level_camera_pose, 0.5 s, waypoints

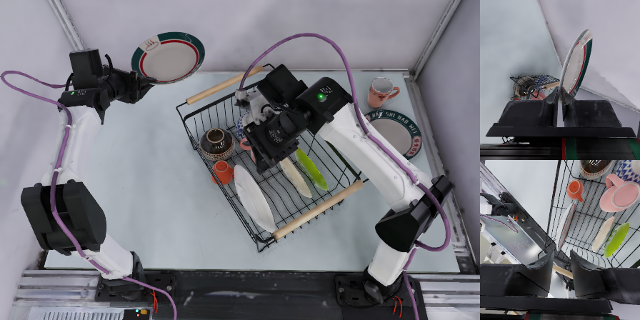R 41 694 399, -46 88 11, 68 27 69, 34. L -250 681 641, 27 53 80, 22 -84 49, 5. Camera 958, -2 86 51, 100 2 0
R510673350454588511568527569034 L438670410527553580522416549005

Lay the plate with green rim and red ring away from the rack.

R510680349448585487574552543034 L421704427498550587509414550000
